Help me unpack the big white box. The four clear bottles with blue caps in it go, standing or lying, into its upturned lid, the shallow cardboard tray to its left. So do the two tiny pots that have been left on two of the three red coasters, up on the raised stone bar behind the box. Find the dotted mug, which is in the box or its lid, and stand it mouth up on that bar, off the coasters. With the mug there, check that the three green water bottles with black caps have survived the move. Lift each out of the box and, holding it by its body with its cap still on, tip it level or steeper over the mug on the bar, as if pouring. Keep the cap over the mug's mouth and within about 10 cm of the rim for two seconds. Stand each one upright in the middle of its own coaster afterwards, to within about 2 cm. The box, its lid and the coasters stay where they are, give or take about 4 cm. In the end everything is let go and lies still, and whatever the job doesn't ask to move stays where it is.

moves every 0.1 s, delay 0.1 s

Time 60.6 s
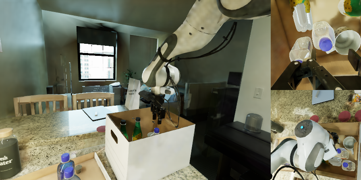C511 R529582432500600501468499595060e564455335

R502504496
R501503496
R501502497
R500500497
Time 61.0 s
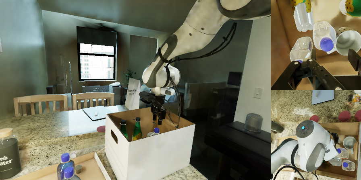C511 R530583431500600500468500595060e565455336

R500499498
R500498499
R500498499
R500498499
R500498499
R500498499
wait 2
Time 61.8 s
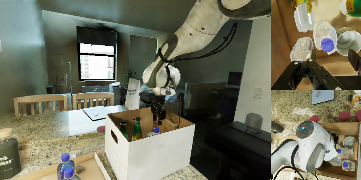C511 R530583431500600500467500595060e565455335

hold
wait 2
R500505500
R500510500
R500518500
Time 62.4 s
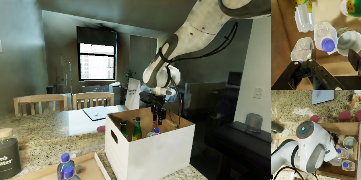C511 R530583430499600500467500595060e565455335

R500526501
R501533503
R501537505
R501534506
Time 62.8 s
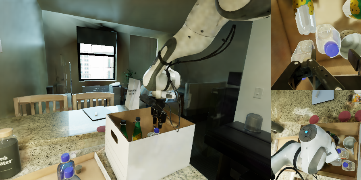C511 R529587429498600499467500595060e564456336

R501529506
R500520506
R499512507
R499507507
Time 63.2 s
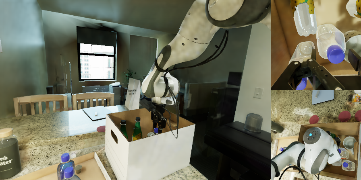C511 R530595429499600500467500595060e560459339

R498505507
R498505507
R498505506
R498504506
R498504505
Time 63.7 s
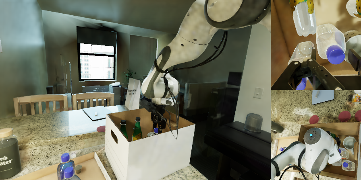C511 R530596429499600500467500595060e559460339

R499503504
R499501503
hold
hold
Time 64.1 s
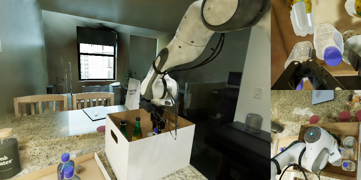C511 R530597431500600500467500595060e558461340

R500498499
R500499498
R501499498
R500499498
R500499498
R500499498
R500499498
R500499498
R500499498
R500499498
R500499498
R500499498
R500499498
R500499498499500500460
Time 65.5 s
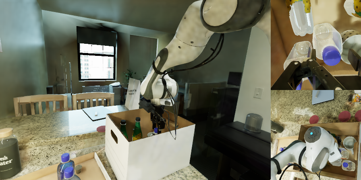C511 R530597431500600501467500595060e557461340

R500499498499500500460
R500499498499500500460
R500499499500500500460
R500499500500500500464
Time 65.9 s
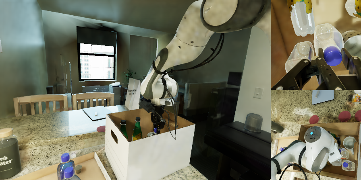C511 R530597430500600500467500595033e558461340

R501499500500500500470
R501500500500500500470
R501500500500500500470
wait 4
R500495500
R499491500
R495479498
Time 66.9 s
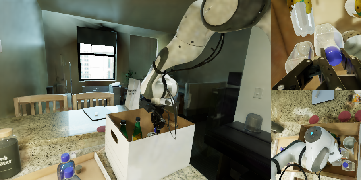C511 R530596431500600499468500595030e558461339

R491469497
R483453494
R476442491
R465433487501500498490
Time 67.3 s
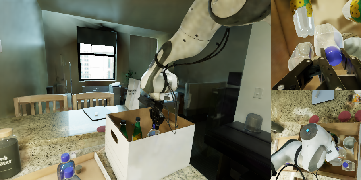C511 R526588430498600499466501594030e562458337

R459429485
R455427484501499498490
R454427485501500497490
R455428486502500497490
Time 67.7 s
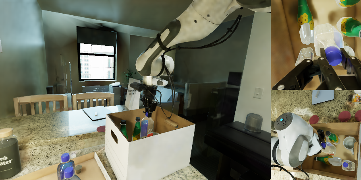C511 R513567424497600498464501593030e569452331

R455429488502500496490
R454430488503500496490
R452431488503500496490
R449436486503499496490
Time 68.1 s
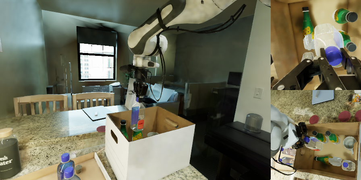C511 R500545419497600497461501592030e573450328

R447441483503499496490
R443451477503497495490
R439460473504495495490
R434476466504493495490e462516499
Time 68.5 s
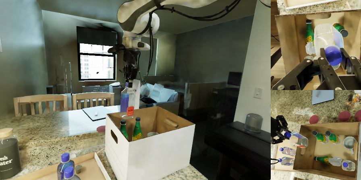C511 R486525411496600496457501590030e571450327

R430488462504492496490
R435506463503493496490
R441520468503494496490
R451541475503496496490
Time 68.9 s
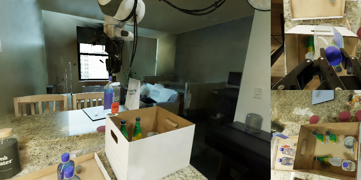C511 R468519397497600497447501585030e564453325

R457555478502498497490
R462572483502500498490
R467584485503502499490
R472592486503503500490
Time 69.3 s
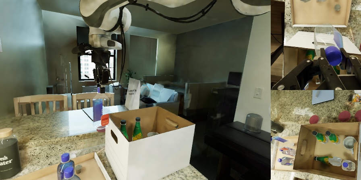C511 R458533390500600497442502582030e557457324

R475594485502503500490
R477593484502503501490
R477591484502503501490
R479586486503503501490
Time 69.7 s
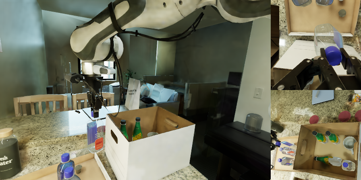C511 R452559385501600497443503582030e549462323

R480581487503503501490
R483570491503502501490e473526502
R485562493503502501490e476525503
R488549497502503501490
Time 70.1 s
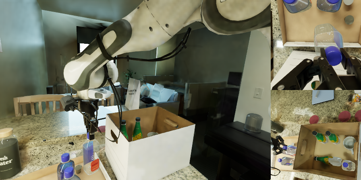C511 R449581381501600498442502582030e542468323

R491539500502503501490
R492530502502503501490
R492525502502503501490
R492521501502502502490
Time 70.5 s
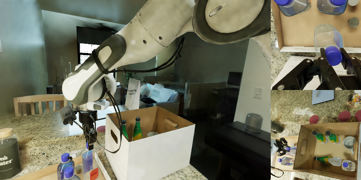C511 R448590380502600498443502582030e538472324

R492519500501502502490
R492517500501502502490
R493515500
R493514501
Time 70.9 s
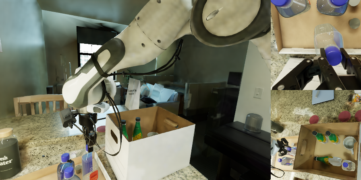C511 R448592380501600498443502582030e538473325

R493513501
R493512501
R493512500
R493512500
R495511500
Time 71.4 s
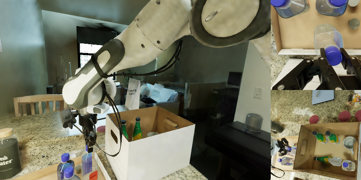C511 R447593380501600498444502582030e537473325

R496508500
R498504501
R498500500
R498498500
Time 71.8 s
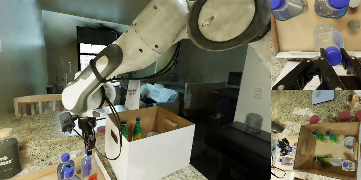C511 R446596380500600499444501583030e536475325

R499498500
R499498500
R499498500
hold
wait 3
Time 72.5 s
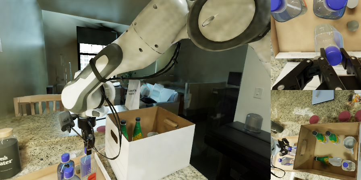C511 R446596380499600499444500583030e536475325

R501500500500500499530
R501499500500500499530
R501499500500500499530
R501499500500500499522
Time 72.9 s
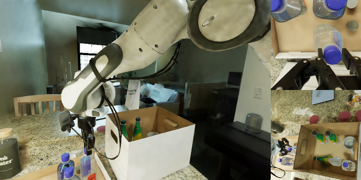C511 R446596380499600499444500583043e536475325

R502496499500500499512
R502492500
R507481501
R511470503
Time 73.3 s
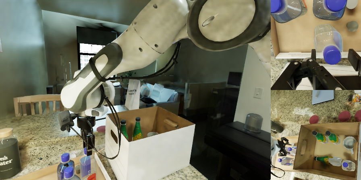C511 R445595380499600499445500583060e536475325

R522455506
R531442508
R545434510
R556430510
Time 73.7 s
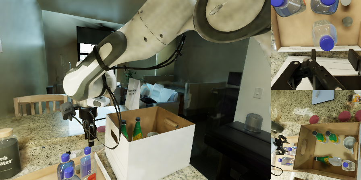C511 R448584383499600500445500584060e541470324

R567436510500496499500
R573444510499492499500
R578460511499486499500
R581473513499480500500
